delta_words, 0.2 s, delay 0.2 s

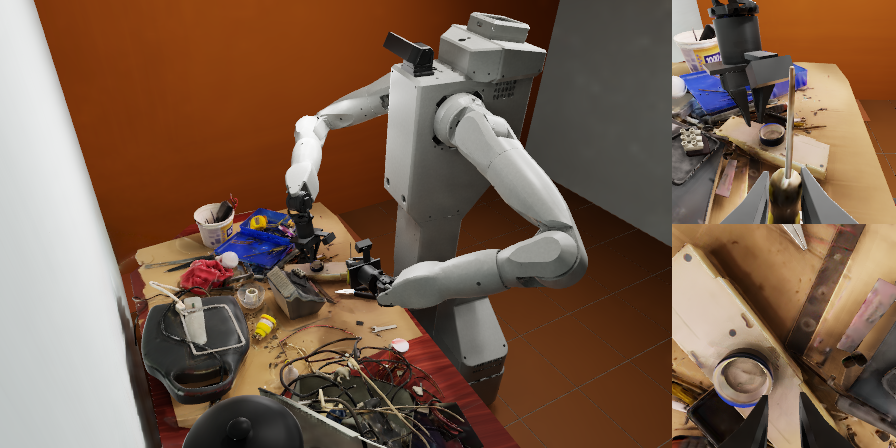R -82 1039 1315, 18 97 -14, -54 -2 -84, 19. L 45 950 1182, -46 21 86, 88 0 47, 19. Camera 1134, 0 56 83, 100 0 0

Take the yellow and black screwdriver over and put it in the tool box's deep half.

R right 27 up 19 near 4 tipnear 12 cw 12 tipright 17 open 10 L close 19
